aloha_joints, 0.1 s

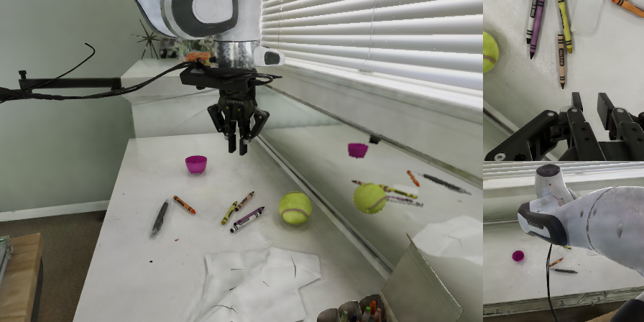R joints 2 7 6 -124 1 134 -26, 555 95 121, 3 5 -100, -57 82 3, 24. Camera 286 -483 344, 40 84 -37, 90 -43 0
[0.043, 0.128, 0.111, -2.167, 0.023, 2.343, -0.462, 0.27]

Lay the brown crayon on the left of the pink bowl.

[0.034, 0.151, 0.096, -2.124, -0.025, 2.289, -0.488, 0.27]
